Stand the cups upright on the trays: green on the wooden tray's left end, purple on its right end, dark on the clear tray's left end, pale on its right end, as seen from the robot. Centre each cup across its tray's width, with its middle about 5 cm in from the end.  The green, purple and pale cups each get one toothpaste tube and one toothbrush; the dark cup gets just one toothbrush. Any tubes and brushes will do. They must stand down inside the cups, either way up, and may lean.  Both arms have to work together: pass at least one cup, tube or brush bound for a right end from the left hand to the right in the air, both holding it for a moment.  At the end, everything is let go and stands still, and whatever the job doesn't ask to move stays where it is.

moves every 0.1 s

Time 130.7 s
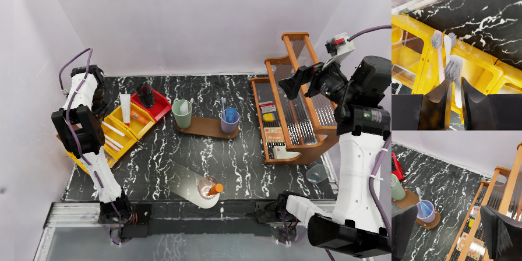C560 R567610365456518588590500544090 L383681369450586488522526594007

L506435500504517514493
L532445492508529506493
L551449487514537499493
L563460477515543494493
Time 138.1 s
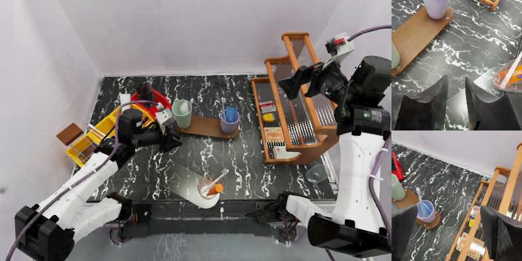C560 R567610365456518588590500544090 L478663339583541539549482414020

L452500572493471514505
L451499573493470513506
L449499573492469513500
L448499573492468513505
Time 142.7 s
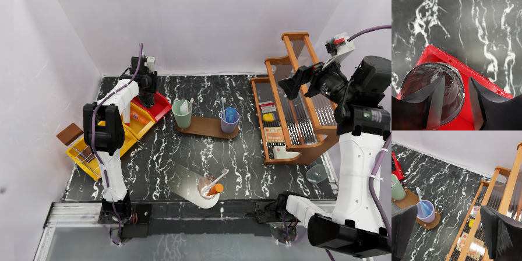C560 R567610365456518588590500544090 L436686420502570572600505492029

L502509496
L501504499
hold
hold
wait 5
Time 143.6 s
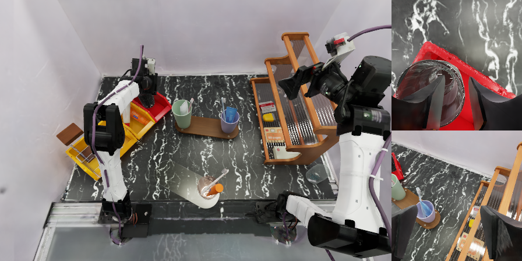C560 R567610365456518588590500544090 L436687420502571571600505492029

L504500499500500500488
L506500499500500500488
L506500499500500500473
L505500499500500500482
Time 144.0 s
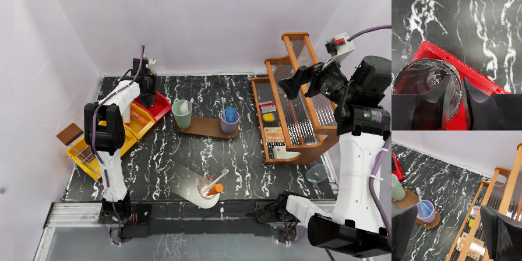C560 R567610365456518588590500544090 L437687420503571571599505491011

L502500499500500500490
L501500499500499500490
L501500499500499500490
L501489498
L500479496499500500490
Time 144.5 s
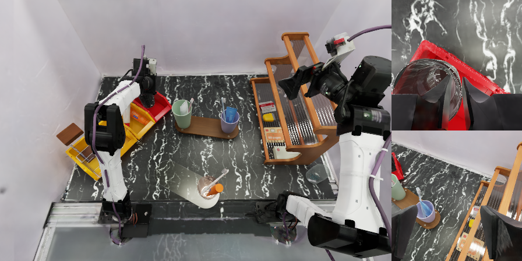C560 R567610365456518588590500544090 L437687420502571571599505491011

L500465494498500500490
L500452492497500500490
L500437494498500500490
L500431493498501500490
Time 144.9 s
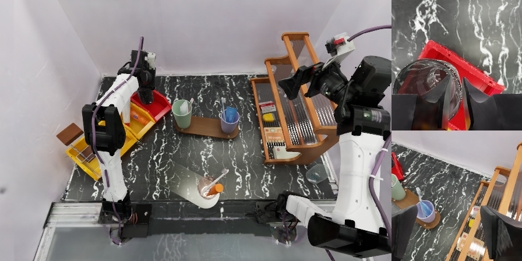C560 R567610365456518588590500544090 L437676419502572569599505491011

L506428478499506500490
L511432463499511500490
L518444439498515500490
L522436425501519500490
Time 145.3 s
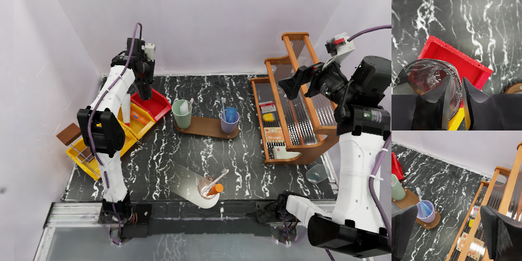C560 R567610365456518588590500544090 L441664411507575566599505484011

L524434414505520499490
L524439411507521499490
L523458409505521499490
L523476409502520500490
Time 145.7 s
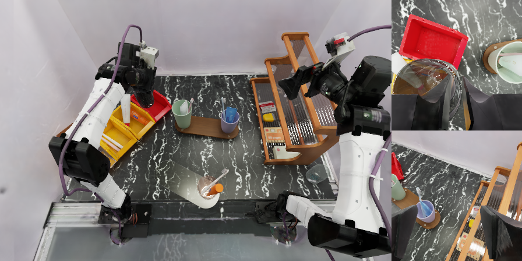C560 R567610365456518588590500544090 L449649385521572567594504466011

L523488410501520500490
L523491411501520500490
L522494413502519499490
L520495416503517499490
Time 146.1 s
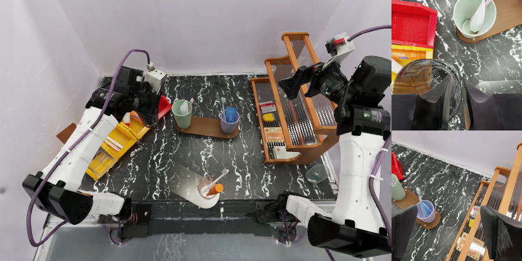C560 R567610365456518588590500544090 L458649358533572561586504449011

L521506421504517498490
L521514426505517498490
L519530434504516498490
L518538444505515497490
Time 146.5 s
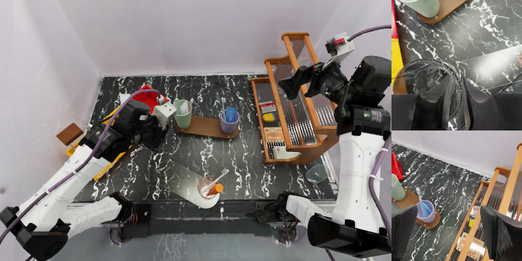C560 R567610365456518588590500544090 L465658332546572552572504430011

L515542457505512496490
L514541466505510496490
L511534480505506496490
L510530489505504496490
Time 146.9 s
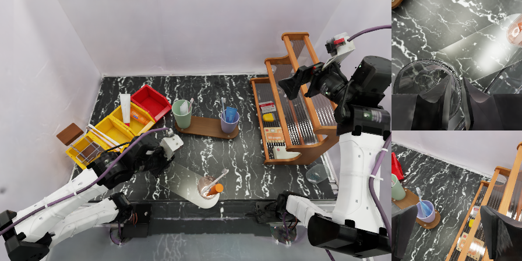C560 R567610365456518588590500544090 L468675317552573544561504421011

L507521499504500497490
L505514503504499497490
L505501507504498496490
L504495508504498496490
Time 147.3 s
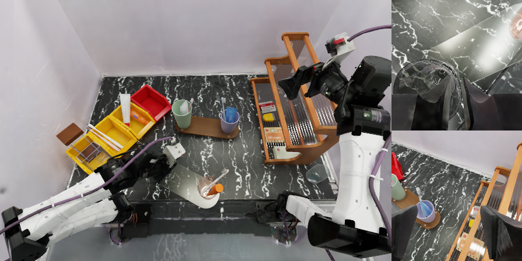C560 R567610365456518588590500544090 L469683315552574543560504420011

L504491507504498496490
L503491506504498497490
L502492506504498497490
L501492505503499497490
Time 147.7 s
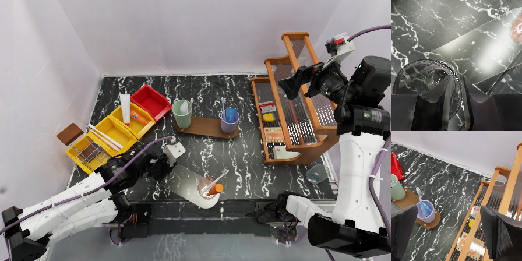C560 R567610365456518588590500544090 L470682316553573544560505420011

L501493504503499498490
L501495503
L501497502
L500498502
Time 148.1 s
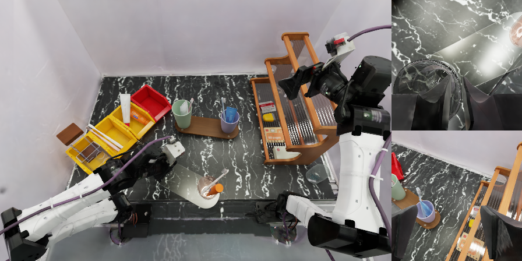C560 R567610365456518588590500544090 L470681317554571546561505421011

L500498501
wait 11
L500504502500501499490
L500510504501502498490
L498520503
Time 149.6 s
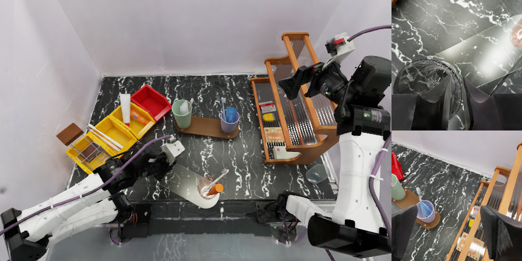C560 R567610365456518588590500544090 L470681318554570547561506421011

L495530502500502500490
L494533498
L495528497498501501490
L498518498
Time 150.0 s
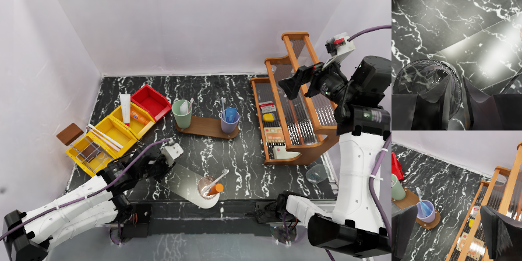C560 R567610365456518588590500544090 L468687319554570548562506422011

L498514497
L497515496
L497515495498502502490
L497515495498502502524
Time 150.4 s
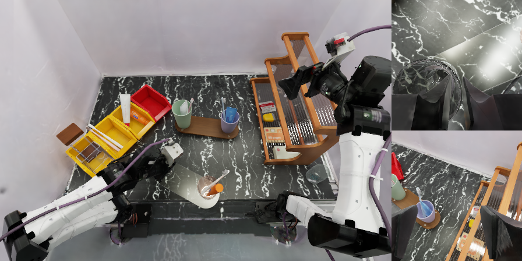C560 R567610365456518588590500544090 L469687319554569549562506422011

L497515495497502502524
L496515495497501502521
L497510495497501502500
L498505497
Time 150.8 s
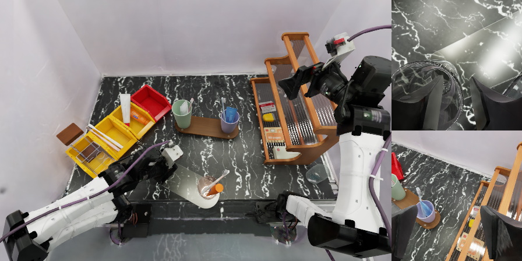C560 R567610365456518588590500544090 L468690318554570547561506421034

L499502498
L499502498
L493493493497500503500
L488484489496500504500
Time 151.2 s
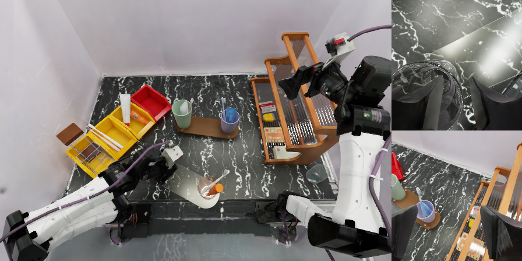C560 R567610365456518588590500544090 L467691318553571546561506421034

L478467488495496505500
L472449490497491504500
L462444504497479504500
L453450514495468506500
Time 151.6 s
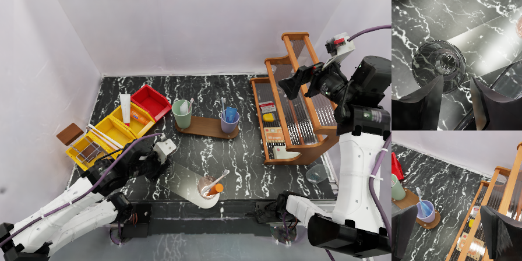C560 R567610365456518588590500544090 L461676317549572550568505426034

L444464526492457508500
L442472532491452509500
L440482534490450509500
L439485535492449509500
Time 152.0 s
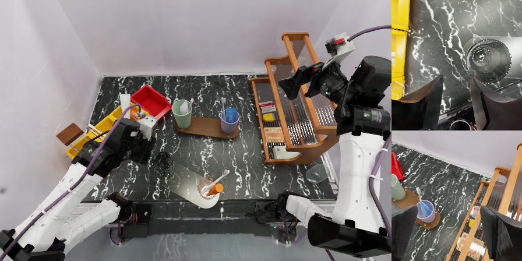C560 R567610365456518588590500544090 L445668329518580557593505463034

L438487535493448509493
L438486535495448509493
L438488535495448510492
L438490534495448510500
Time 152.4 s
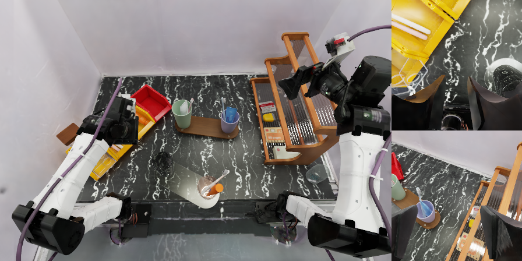C560 R567610365456518588590500544090 L428667341484586549599512511025

L438492532495447511494
L438493530494447512500
L439495528494447512495
L440497525493447513500
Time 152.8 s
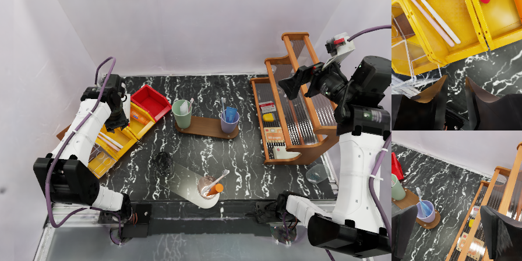C560 R567610365456518588590500544090 L411669354459587526580522555019

L442503523493447514500
L444507522492448514500
L446516521493452514500
L448522519494455514500
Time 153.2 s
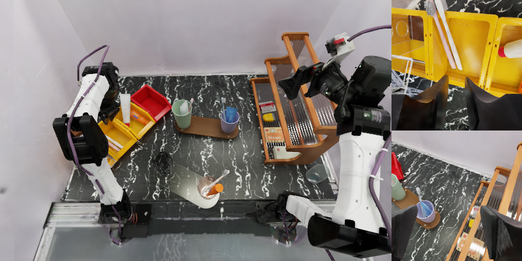C560 R567610365456518588590500544090 L395676367447585497544531584019

L457526506495466512500
L466525497495475510500
L478514486495486508500
L485504484496492507500
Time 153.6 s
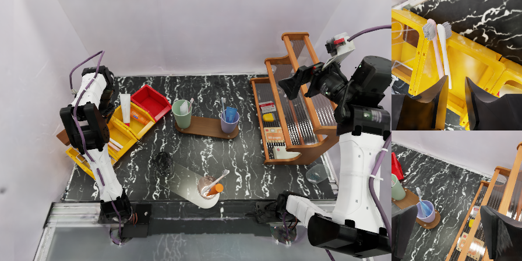C560 R567610365456518588590500544090 L387687369448583480521535591019

L490498486496496506500
L492496488497498506500
L492491492498499506500
L492491492498499506500
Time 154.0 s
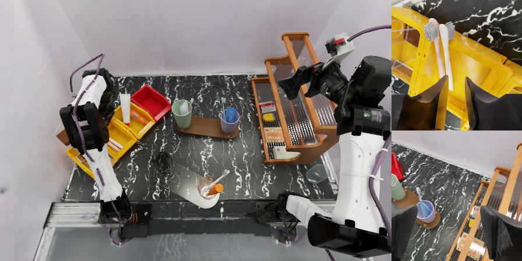C560 R567610365456518588590500544090 L387689367448583478520536591019

L492489492498499506500
L492489492498499506500
L493489492498499506500
L495490493498499505500
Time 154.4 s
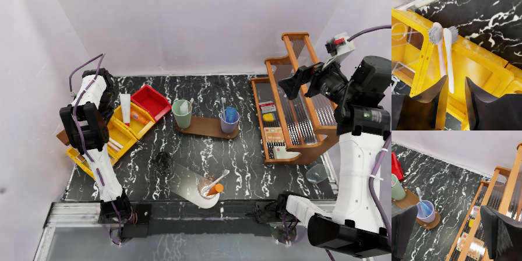C560 R567610365456518588590500544090 L385688367445581477518538591019

L497492494499499503500
L499493496
L500494498
L501495499
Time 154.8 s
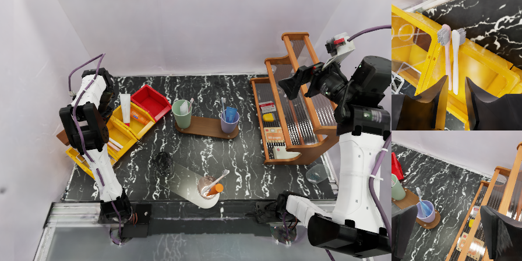C560 R567610365456518588590500544090 L384687365443579476517539590019

L501497500
hold
L501502501
L500502501
L501502501
L501502501
L501502501
L501502501
L500502501
L500502501
L501502501
L500502501
L500502501
L497512502499501500500
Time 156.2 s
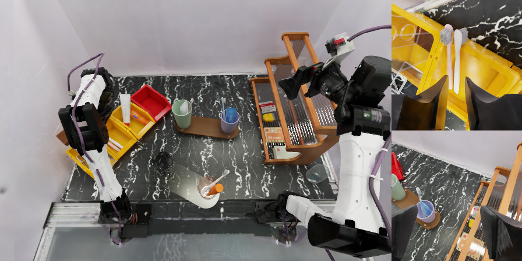C560 R567610365456518588590500544090 L384686365443579477517539591019

L494521504498502501500
L492526501
L490526498
L490524496
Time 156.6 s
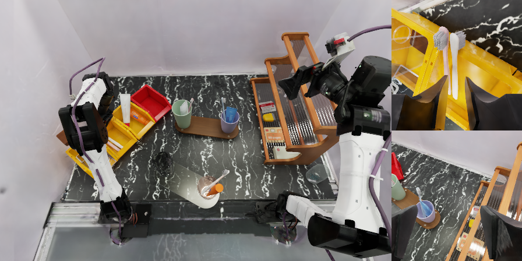C560 R567610365456518588590500544090 L383692364444579475517540590019

L491519496499501501500
L493510500
L495504503
L496500504
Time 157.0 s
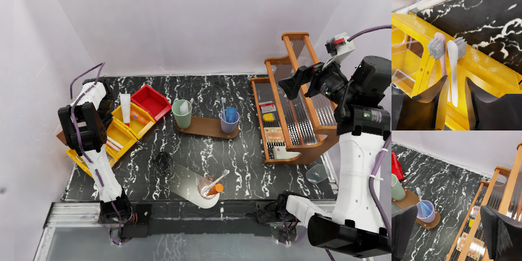C560 R567610365456518588590500544090 L382696362444579474517541590019

L497499503
L497499503
L497499503
L497499502
L497499502
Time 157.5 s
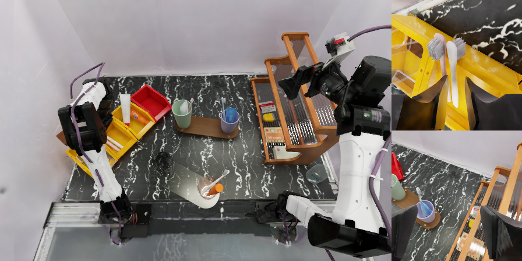C560 R567610365456518588590500544090 L382696363444579475518541589019

L498499502
L498500501
L499500501
hold
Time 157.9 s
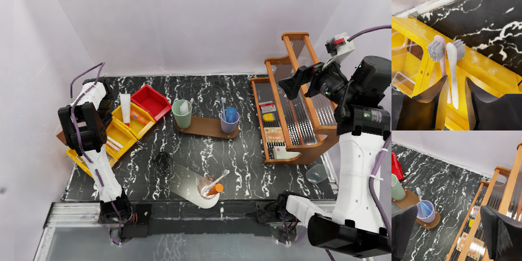C560 R567610365456518588590500544090 L381695363443578475518541589019

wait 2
L499501499500499500494
L498502499500499500494
L499503499500499500483
L500503500500499500486
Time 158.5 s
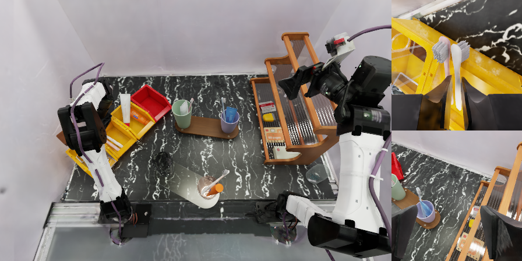C560 R567610365456518588590500544090 L380695362442577474517542589008

L502503501501500499492
L502503501501500499493
L502503501501499499493
L503495503502499502493
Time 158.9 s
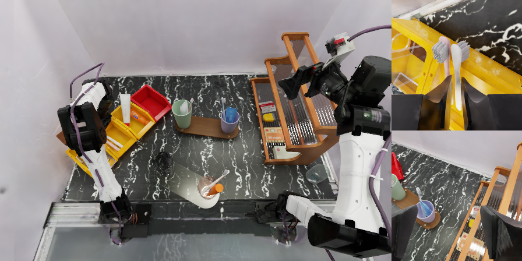C560 R567610365456518588590500544090 L380695362442577475517542589007

L504486505503499505493
L499476505501500504493
L492467506498500504493
L490445511500503508493
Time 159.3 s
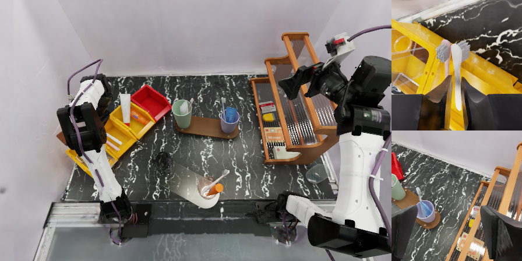C560 R567610365456518588590500544090 L379689366440577478515538591007

L491432510499506512493
L502432505500514512493
L512432504503522512493
L534441496507534505493
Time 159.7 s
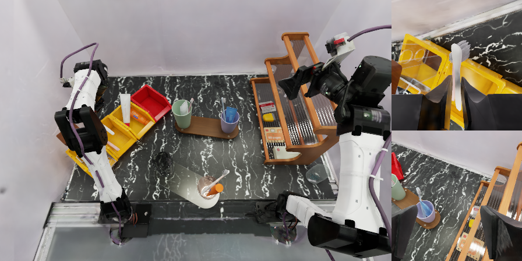C560 R567610365456518588590500544090 L379672370430571490522535591007

L548444491514542500493
L557454483516547496493
L561463484517550493493
L565475487515551492493
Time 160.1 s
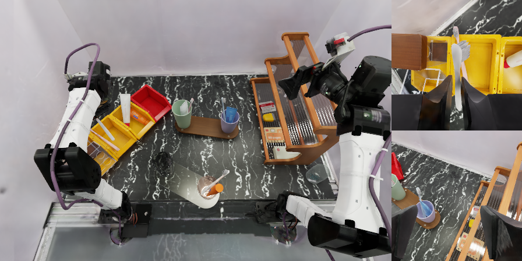C560 R567610365456518588590500544090 L394656359435570529558521579007

L568482489513553492493
L570483490513554491493
L572482489514554491493
L573479487515555491493
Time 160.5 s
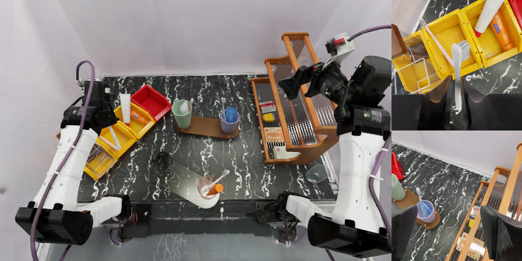C560 R567610365456518588590500544090 L412651351462567564589507546007

L576478485516555491493
L577477484516556491493
L578476482516556491493
L578474481517556491493
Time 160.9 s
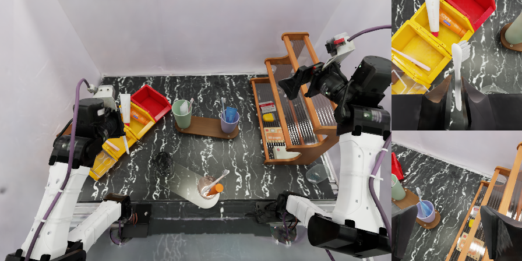C560 R567610365456518588590500544090 L430645343501556583600497501007

L579473478517557491493
L579471476518557491493
L579469474519557491493
L575472474519554491493
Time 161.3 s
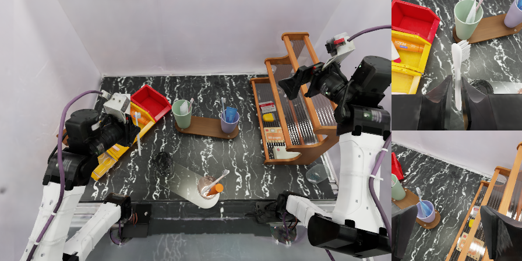C560 R567610365456518588590500544090 L448639336543542580589493455007

L571474474518551491493
L557489479515542493493
L546502483512533494493
L530510489508522496493
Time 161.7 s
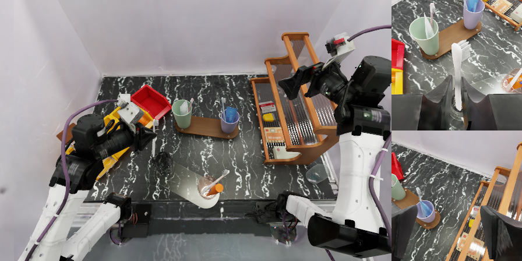C560 R567610365456518588590500544090 L462640330569533564569494428007

L520509494507515497493
L514497498507511497493
L512493499506509497493
L511490498505509498493
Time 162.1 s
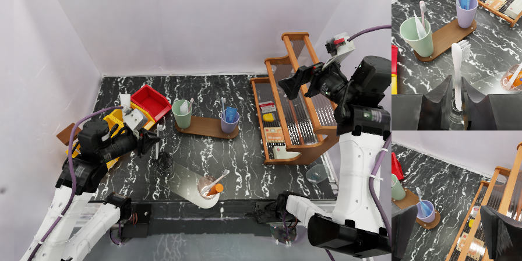C560 R567610365456518588590500544090 L463643330572530562566496425007

L511491498504508498493
L511492497503508498493
L511492497503508498493
L509493498503507498493
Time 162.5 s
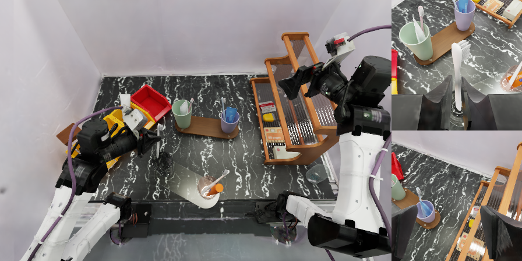C560 R567610365456518588590500544090 L464642329575528560564497423007

L507493498502505498493
L504496498501503499493
L502498499
hold
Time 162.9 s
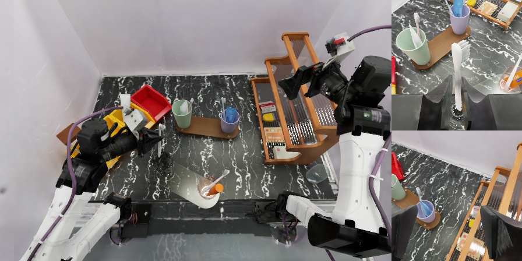C560 R567610365456518588590500544090 L466641329577526558561498420007

hold
hold
hold
hold
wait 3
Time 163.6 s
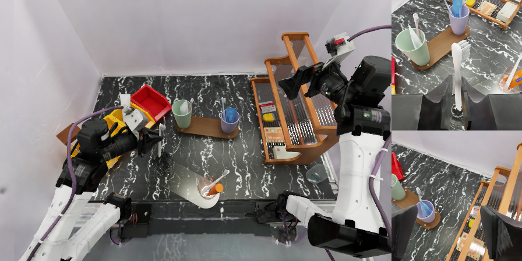C560 R567610365456518588590500544090 L466640329577526558560498420007

hold
hold
hold
hold
hold
